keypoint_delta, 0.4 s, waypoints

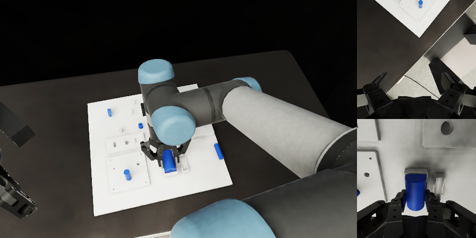R -35 710 350, 6 97 -25, 97 0 23, 31. L -278 447 165, -1 100 2, 79 2 -61, 85. Camera 756, -1 82 57, 100 1 0

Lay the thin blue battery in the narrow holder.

R500500500485502498514501505 L500500500
